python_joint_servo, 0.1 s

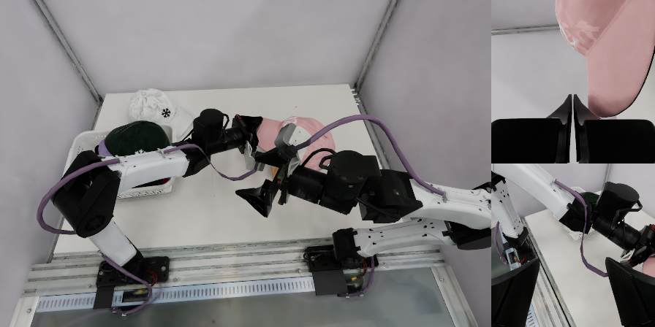R joints 84 43 58 -20 24 2, 94 -38 368, 49 87 -9, 87 -49 0, 87. L joints -46 96 60 24 21 93, 345 -84 247, 39 -90 -18, -9 16 -98, 0. Camera -190 -9 841, 55 -3 -84, -7 -100 0
right.servo_j([1.470, 0.746, 1.004, -0.357, 0.418, 0.040])
right.gripper.move(0.087)
left.servo_j([-0.805, 1.681, 1.045, 0.422, 0.361, 1.626])
left.gripper.move(0.000)

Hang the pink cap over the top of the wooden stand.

left.servo_j([-0.784, 1.780, 0.879, 0.848, 0.393, 1.528])
